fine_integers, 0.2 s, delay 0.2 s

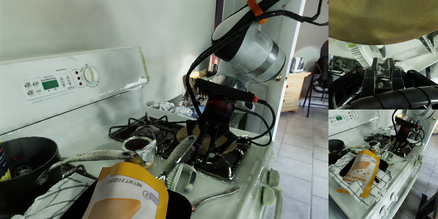R 515 82 57, 7 66 -75, -99 -6 -14, 23. Camera 350 533 373, 47 -80 -36, -86 -51 0
51461,8205,5680,-18607,16685,5609,2290

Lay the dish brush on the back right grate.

51586,8057,5473,-18593,16648,5622,2385
